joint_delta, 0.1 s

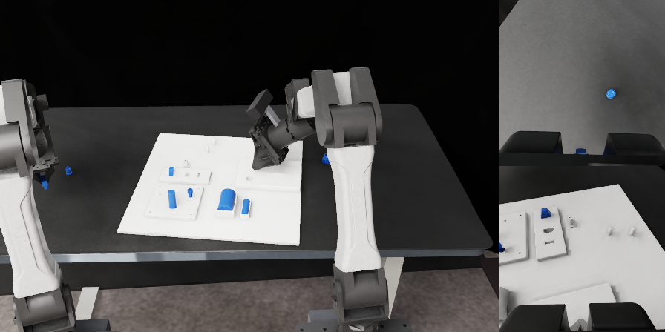R joints 5 123 87 -25 -45 -51, 466 -111 32, 27 73 -62, 93 -36 -2, 0. L joints 15 101 68 -21 -1 -1, 401 365 65, 56 19 -81, 30 -95 -1, 10. Camera -542 -43 776, 81 -4 -59, -5 -100 0

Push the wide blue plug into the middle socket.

R507508505497518507500 L395491517474475457490
